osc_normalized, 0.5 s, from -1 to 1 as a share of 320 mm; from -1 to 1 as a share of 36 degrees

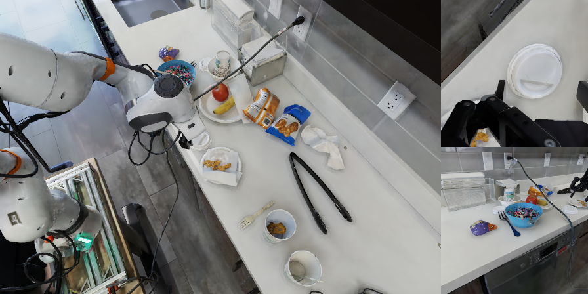R 485 64 78, 17 16 -97, 65 72 24, 81. Camera 313 -444 880, 25 44 -86, 87 -49 0

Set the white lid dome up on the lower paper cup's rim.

[0.031, 0.026, 0.001, -0.200, 0.196, 0.057, -0.99]
